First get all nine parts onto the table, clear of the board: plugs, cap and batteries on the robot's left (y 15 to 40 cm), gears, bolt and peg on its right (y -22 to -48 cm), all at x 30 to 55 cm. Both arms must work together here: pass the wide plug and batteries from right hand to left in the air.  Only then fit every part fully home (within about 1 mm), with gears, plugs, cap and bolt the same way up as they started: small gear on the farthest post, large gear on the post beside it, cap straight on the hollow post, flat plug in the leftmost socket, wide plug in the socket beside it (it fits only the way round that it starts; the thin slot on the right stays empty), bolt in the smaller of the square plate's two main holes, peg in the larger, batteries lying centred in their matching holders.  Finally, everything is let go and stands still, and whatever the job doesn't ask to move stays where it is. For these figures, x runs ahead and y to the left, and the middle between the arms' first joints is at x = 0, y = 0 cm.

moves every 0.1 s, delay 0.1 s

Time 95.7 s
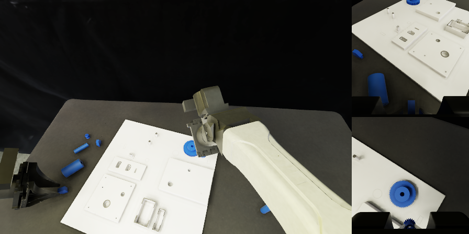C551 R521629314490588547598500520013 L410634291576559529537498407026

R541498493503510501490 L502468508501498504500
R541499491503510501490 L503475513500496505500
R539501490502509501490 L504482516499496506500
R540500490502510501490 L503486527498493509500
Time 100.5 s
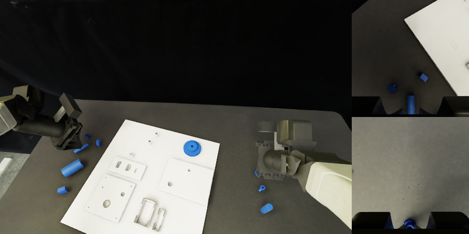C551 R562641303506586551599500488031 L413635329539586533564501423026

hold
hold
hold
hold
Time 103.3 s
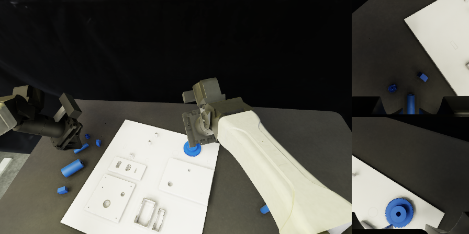C551 R514631325488587548597501523053 L413635329539586533564501423026

R488506501498496499500
R494509500498497499500
R496510501499497499500
R497510502
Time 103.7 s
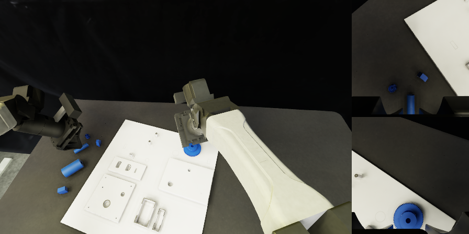C551 R511634325487588546597501525053 L413635329539586533564501423026

R497507502
R497507503
R497509502
R498508502
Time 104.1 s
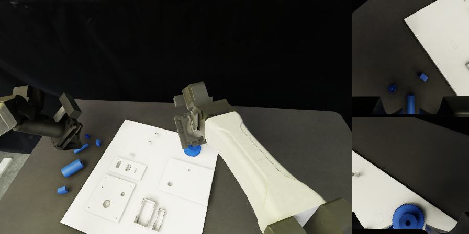C551 R511636325487588546597501525053 L413635329540586533564501423026

R498508502
R497508502
R497506502
R497504502
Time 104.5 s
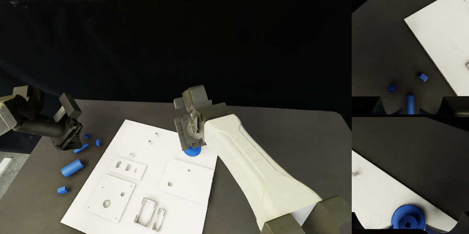C551 R511639325488588545597501526053 L413635329540586533564501423026

R497502503
R498502502
R498502501
R498502501
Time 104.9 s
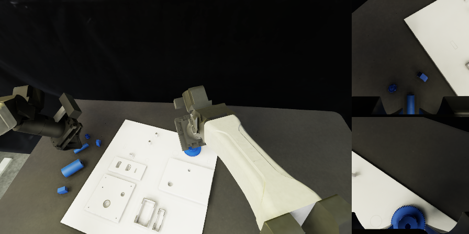C551 R511638326487588546597500526053 L413635329540586533564501423026

R498502500
R498502500
R499502500
hold
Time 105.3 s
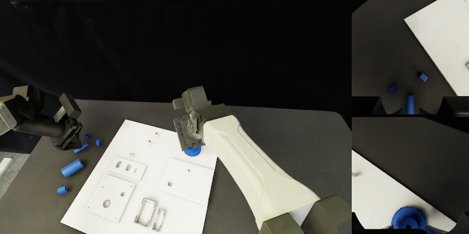C551 R510639326487588547596500527053 L413635329540586533564501423026

hold
hold
hold
R500499500500500500460
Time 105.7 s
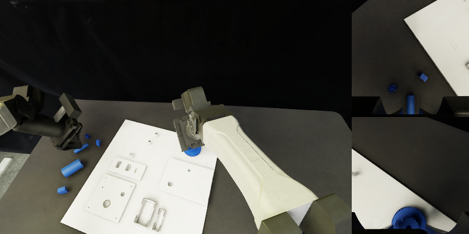C551 R510639326487588546596500528053 L413635329540586533564501423026

R500499500500500500460
R500499500500500500462
R501499500500500500471
R501499500500500500471
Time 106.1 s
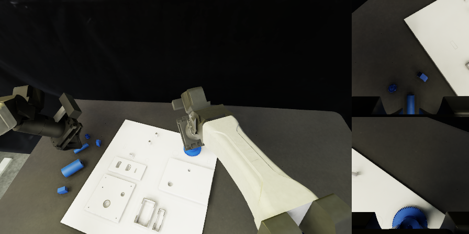C551 R510639326487588546596500528030 L413635329540586533564501423026

R501499500500500500471
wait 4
R500494500
R500489500
R504478500500501500490
R508468501500502500490
R520466499501505500490
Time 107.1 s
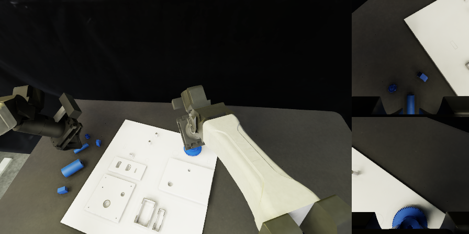C551 R510636326487588546596500528030 L413635329540586533564501423026

R533469496500508500490
R533478493499508500490
R539478492500509500490
R540476493502510500490
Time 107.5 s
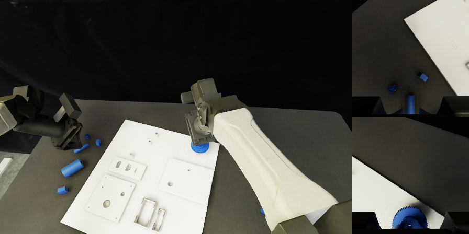C551 R519634325490589544598500522030 L413635329540586533564501423026

R542476493503510501490
R545476496505511501490
R547476499506512501490
R547477500507512501490
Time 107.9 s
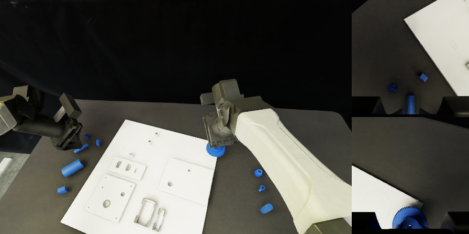C551 R533634321495591542599500512030 L413635329540586533564501423026

R545477501507512501490
R545477501507511500490
R544477501507511500490
R545479500507511500490
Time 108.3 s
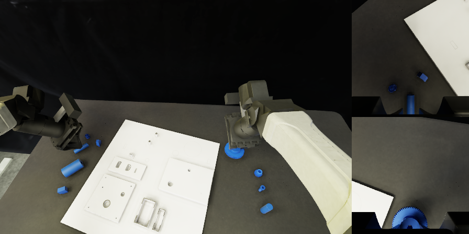C551 R548633320500590543600500501030 L413635329540586533564501423026

R545480499507511500490
R540481500507510500490
R533488501507508500490
R525492502506506500490
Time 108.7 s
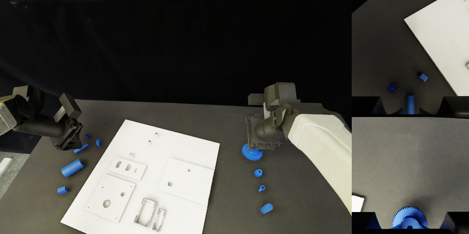C551 R562634319505590543599500490030 L413635329540586533564501423026

R518495503506505500490
R512496505506503499490
R508498505506502499490
R506498505506502499490
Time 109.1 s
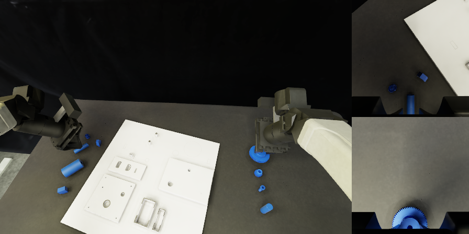C551 R566638318506590544599500486030 L413635329540586533564501423026

R505497505506501500490
R505495506505502500490
R505494506505502499490
R505495506505501499490
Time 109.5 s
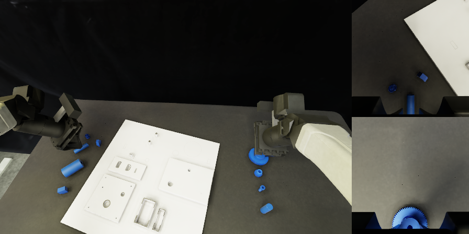C551 R566640318506589544599500486030 L413635329540586533564501423026

R504498505504501500490
R503498503503501500490
R503497503503501500490
R504497502
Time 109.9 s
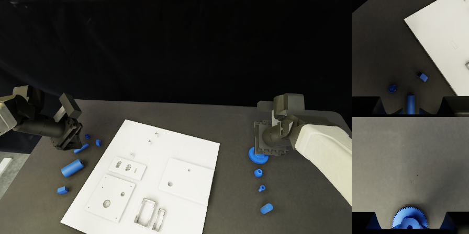C551 R567641319507589546599500486030 L413635329540586533564501423026

R503497501
R503497501
R503497500
R503497500
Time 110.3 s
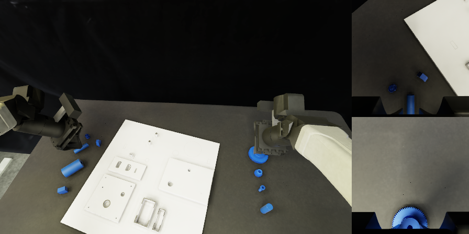C551 R567641320507588547599500486030 L413635329540586533564501423026

R503497500
R503497500
R502497500
R501497499
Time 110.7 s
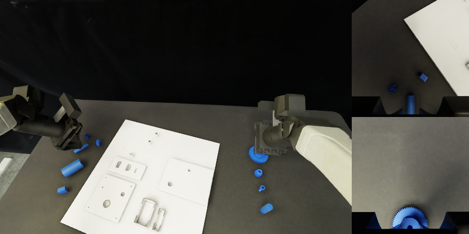C551 R567641320507588548599500486030 L413635329540586533564501423026

R501497499
R500497499
R500497499
R500497499
R500497499
R500497499
R499498499
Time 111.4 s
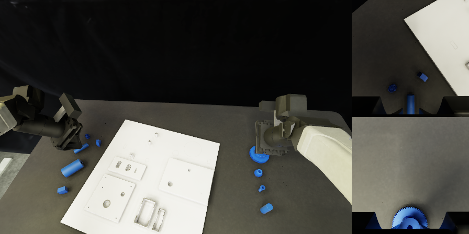C551 R568641320507588548599500485030 L413635329540586533564501423026

R498498499
R499497500
R499498500
R499498501
R499498502
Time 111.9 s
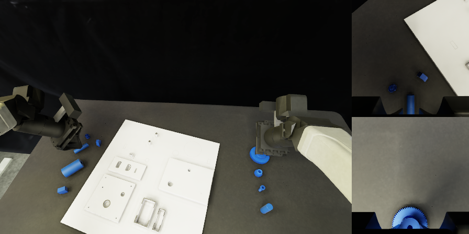C551 R568641319507588547599500485030 L413635329540586533564501423026

R499498502
R499499502
R499499502
R500499502
R500500502 L500501500
L500503500
R500501502 L500505500
R500502501 L500508501
L500509503
R500501501 L499510504
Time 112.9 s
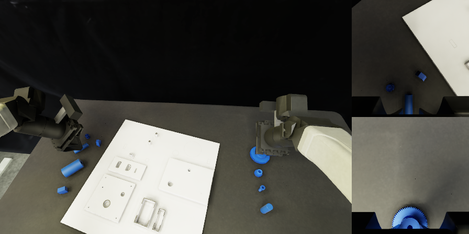C551 R568641319507588547599500485030 L413637328540586532564499423026

R500501501 L499511504
R500501501 L499512504
R500501501501500500518 L499510504
R500502501501500500518 L499509505
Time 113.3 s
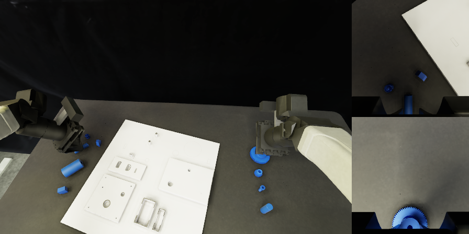C551 R568641319507588547599500485030 L413639328540586533564500423026

R500502501500500500517 L499508504
L499508504
R500498500 L500508503
R500496500 L500508502
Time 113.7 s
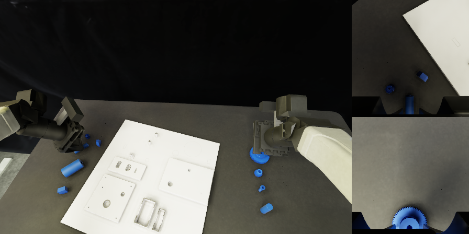C551 R568641319507588548599500485046 L413639329539586533564501423026

R500484500 L500508502
R500473500 L499508502
R498460494501500500500 L499507502
R495452487503499499500 L500507501
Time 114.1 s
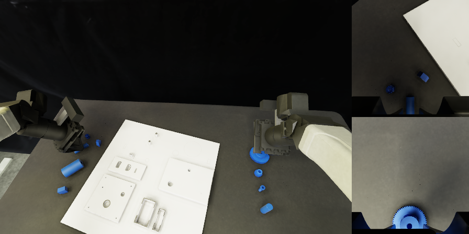C551 R568637320507588548599500485046 L413639329539585534564501423026

R495463486 L500507500
R492478474502499500500 L500507499
R489497462500498500500 L500506499
R487509456498498500500 L501504499
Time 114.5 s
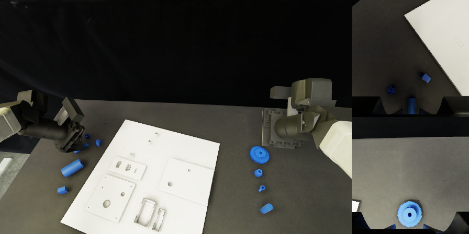C551 R567624313508584554599500485046 L412640329539585534564501423026

R487508462502498500500
R488504471507498499500
R489503473508498499500 L500498500
R493501484507498499500 L500498500
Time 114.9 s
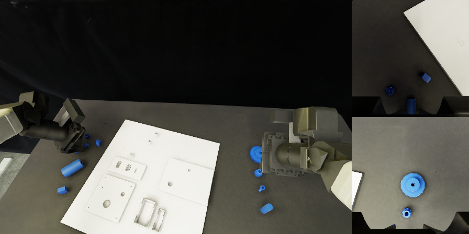C551 R563627297507584554599500487046 L413641329539586533564501423026

R494504491507499499487
R495508494506499500487 L500498500
R495511491504499500495
R495510492503499500507
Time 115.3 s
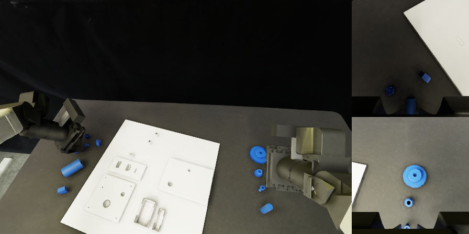C551 R561629292507581558599500488035 L413641329539586533564501423026

R495507495503499500500
R496504499
R497505500
R498508500
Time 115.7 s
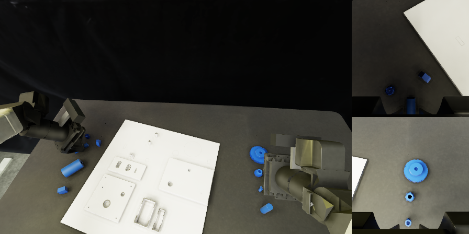C551 R561630291507579560599500488032 L413641329539586533564501423026

R498511497
R498511496
R498508498
R498506501
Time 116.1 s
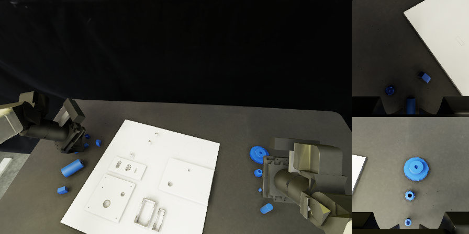C551 R561632290507580560599500488032 L413641329540586533564500423026

R498504502
R498504501
R498505499
R498505499
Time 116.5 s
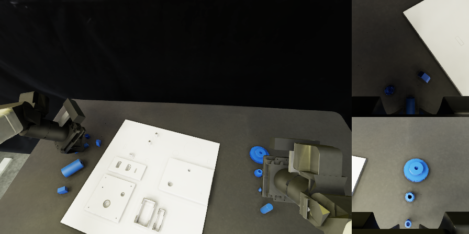C551 R561632291507579561599500488032 L413641329540586533564500423026

R498506498
R498505498
R498505498
R499504499
R499503500
